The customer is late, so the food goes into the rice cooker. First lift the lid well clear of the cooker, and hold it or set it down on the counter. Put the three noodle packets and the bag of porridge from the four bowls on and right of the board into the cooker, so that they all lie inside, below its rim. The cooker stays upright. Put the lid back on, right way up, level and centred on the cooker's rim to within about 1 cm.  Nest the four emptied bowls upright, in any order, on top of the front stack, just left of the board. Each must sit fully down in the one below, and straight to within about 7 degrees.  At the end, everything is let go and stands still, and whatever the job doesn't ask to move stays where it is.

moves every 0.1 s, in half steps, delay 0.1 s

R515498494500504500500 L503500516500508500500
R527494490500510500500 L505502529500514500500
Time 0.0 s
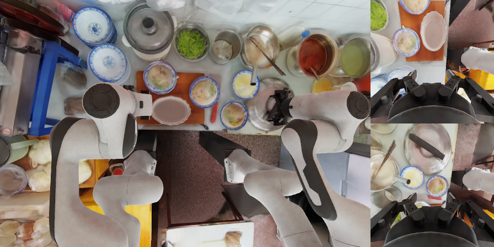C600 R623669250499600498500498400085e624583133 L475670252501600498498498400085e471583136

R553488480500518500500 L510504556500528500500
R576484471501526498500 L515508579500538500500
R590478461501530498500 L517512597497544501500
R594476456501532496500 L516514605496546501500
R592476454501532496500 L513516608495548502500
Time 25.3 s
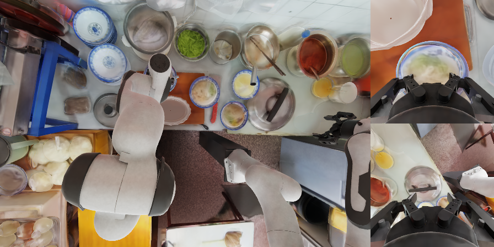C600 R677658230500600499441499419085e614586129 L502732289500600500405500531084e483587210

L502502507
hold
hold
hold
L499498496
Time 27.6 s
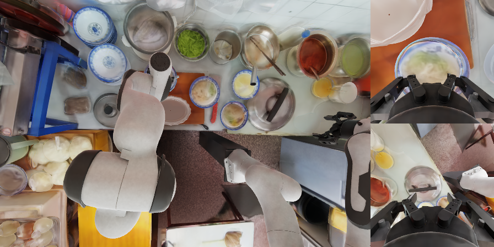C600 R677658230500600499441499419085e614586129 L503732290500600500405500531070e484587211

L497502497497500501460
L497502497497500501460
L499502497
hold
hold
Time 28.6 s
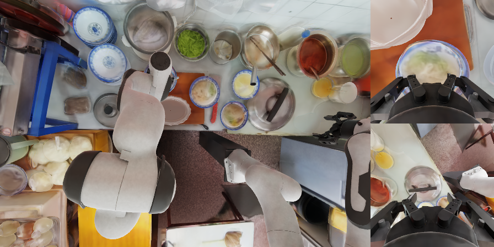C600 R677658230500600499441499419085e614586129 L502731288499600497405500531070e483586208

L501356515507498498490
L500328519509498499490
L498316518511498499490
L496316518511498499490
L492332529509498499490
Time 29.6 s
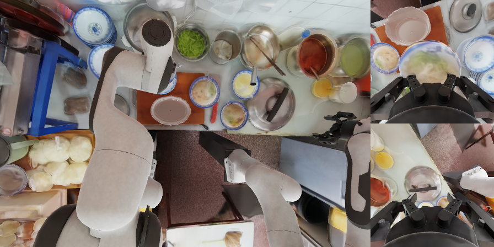C600 R677658230500600499441499419085e614586129 L500686296500600500404500528070e476578190

L480496618
L481504622504502499490
L484504626
L484502626
L485498624
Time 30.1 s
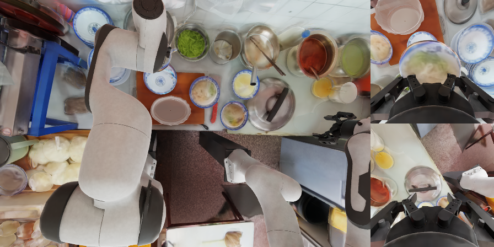C600 R677658230500600499441499419085e614586129 L495687312499600500404499527070e478582201

L486496624
L489504623
L489512623504502495490
L494534610504502495490
L496552598504502495490
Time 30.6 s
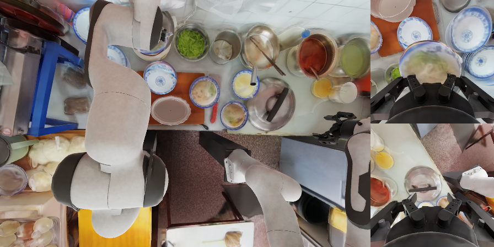C600 R677658230500600499441499419085e614586129 L490689329498600500404498526070e479589214

L501570577504504495490
L506578561506504496490
L509582554508504494490
L511582548510504495490
L511580546510504495490
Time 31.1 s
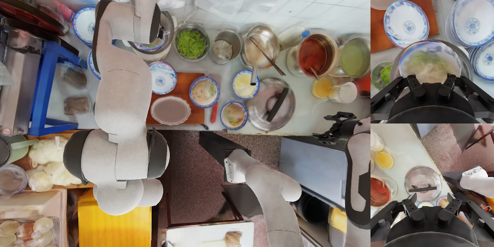C600 R677658230500600499441499419085e614586129 L489705334498600498404498527070e480596225

L512578544511504493490
L511554542511504493490
L512548540511504493490
L512540540511502493490e486528527
L513536541511502493490e484528526
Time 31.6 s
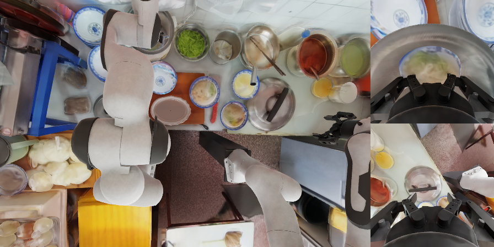C600 R677658230500600499441499419085e614586129 L489719335498600497404499527070e481602230

L512530540511502493490
L507526541511502498490
L505520542511502498490
L507516541511504498490
L507514541511504498490
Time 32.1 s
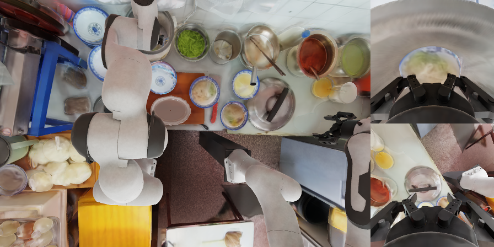C600 R677658230500600499441499419085e614586129 L489725335500600497404501527070e480605233

L507512541511504498490
L507514541513504498490
L507512541513504498490
L506508538511504499490
L506502538511504499490
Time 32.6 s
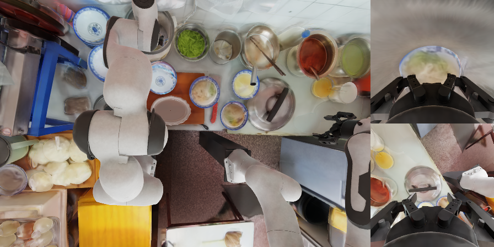C600 R677658230500600499441499419085e614586129 L489729335500600497404501527070e480606234

L506496538511502499490
L506494538511502498490
L507492536511502498490
L507494536511502498490
L507496530509502499490
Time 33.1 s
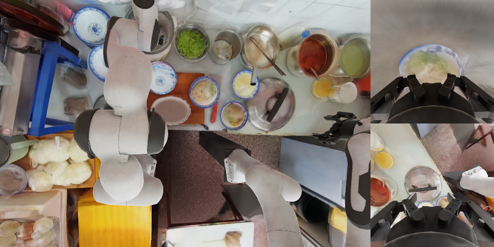C600 R677658230500600499441499419085e614586129 L490728337500600499404500527070e480607235

L504498520506502500490
L502500511
L501502504
hold
hold
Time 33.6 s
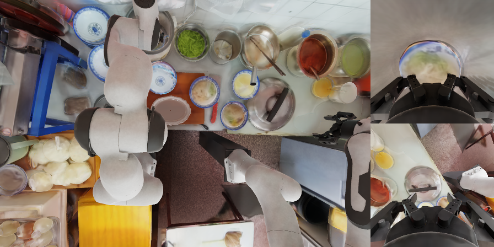C600 R677658230500600499441499419085e614586129 L490728340500600502404500528070e479608235

hold
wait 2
L501498498500500500515
L501498498500500500515
L499482497500500500515
L499468496500500500510
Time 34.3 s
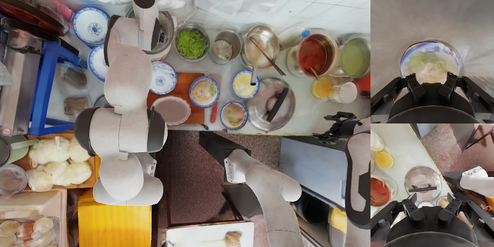C600 R677658230500600499441499419085e614586129 L490728341500600503404499528083e479607235

L499432489
L500400483
L498368474
L498346470494500500500
L501342460494500500500
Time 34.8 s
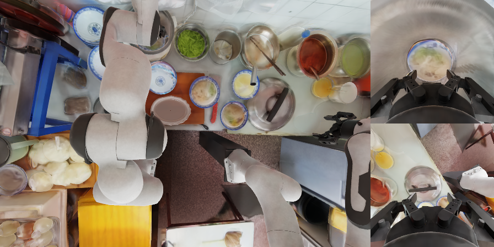C600 R677658230500600499441499419085e614586129 L490711342501600505404499528085e479602230

L505348455492500499500
L522386442492490499500
L539420431492478499500
L557462420491468501500
L568490409491462501500
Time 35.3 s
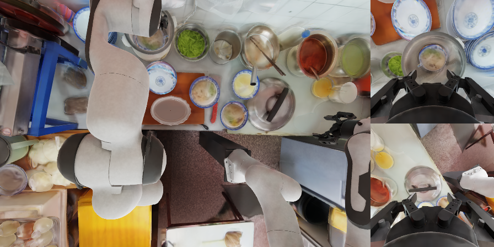C600 R677658230500600499441499419085e614586129 L494688338501600505402500521085e479593220

L572504402491462501500
L569506399491460501500
L564504401493460502500
L561502403496460501500
L561506405497460501500
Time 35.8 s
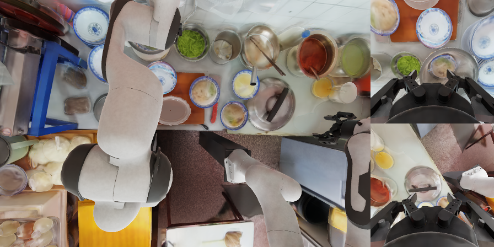C600 R677658230500600499441499419085e614586129 L509688326501600502400501498085e482588213

L560510406499458502500
L559516408499458502500
L559520410499458502500
L558526412500460500500
L557528414500460500500
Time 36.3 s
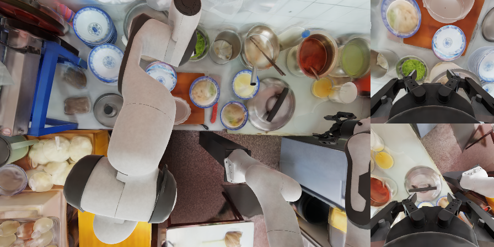C600 R677658230500600499441499419085e614586129 L522690314500600501403500475085e485585207

L555534415500460500500
L553536415497458501500
L552538417497458501500
L552538418499458502500
L551540420500460500500
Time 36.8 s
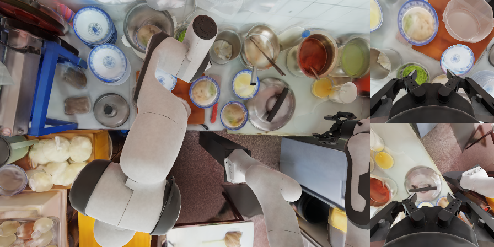C600 R677658230500600499441499419085e614586129 L535696302500600500412500452085e487584204

L551540420500460500500
L549540420500460500500
L549538420499458502500
L549538420499458502500
L550540422499458502500
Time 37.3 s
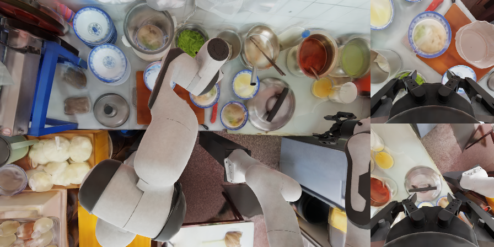C600 R677658230500600499441499419085e614586129 L547703291500600500426500433085e490584202

L550542424500460500500
L548544428500460500500
L529536447499470502500
L525534452499472502500
L523534459497474501500
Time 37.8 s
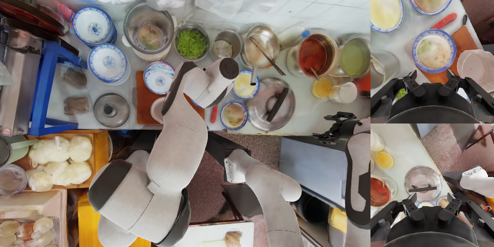C600 R677658230500600499441499419085e614586129 L557708280500600500440501420085e493584200

L523534459497476501500
L519532464497480501500
L516530465499482502500
L512528470499484502500
L510526472499484502500
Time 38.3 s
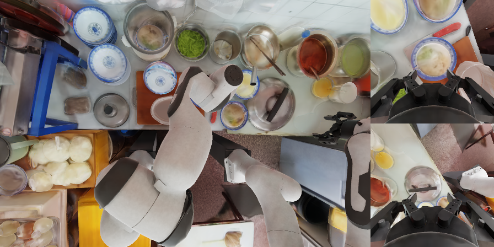C600 R677658230500600499441499419085e614586129 L562711276500600500449500414085e495585201

L507524475499486502500
L507524475499488502500
L504524476499488502500
L504524476499488502500
L501522479499490502500
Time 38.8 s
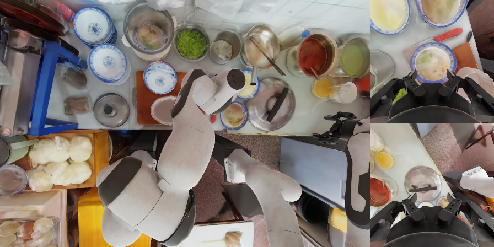C600 R677658230500600499441499419085e614586129 L564712273500600500454500411085e496585201

L498518482499492502500
L494516485
L492516487
L492516487
L492516487
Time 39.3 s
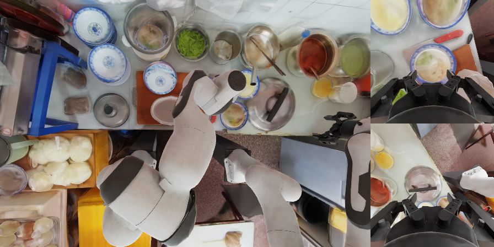C600 R677658230500600499441499419085e614586129 L565713273500600500456500410085e497585201

L493514489
L494508494
L496504499
hold
hold
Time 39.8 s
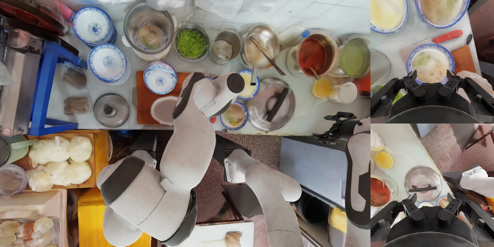C600 R677658230500600499441499419085e614586129 L564715271500600500457499410085e497586201

hold
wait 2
L499514502
L499530502
L497552503
L497564503
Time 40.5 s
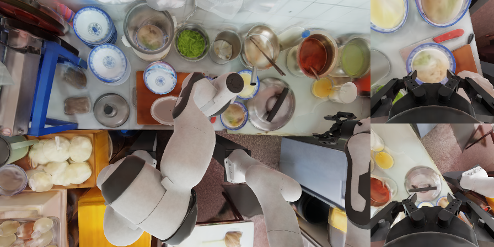C600 R677658230500600499441499419085e614586129 L564717272500600500457500410085e498586202

L497564503
L499552504
L499542504
L501532504
L501526504
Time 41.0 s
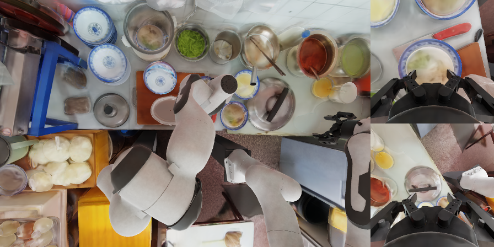C600 R677658230500600499441499419085e614586129 L563727272499600500457500410085e501590206

L502522505
L502522505
L502522505
L502522505
L502518505
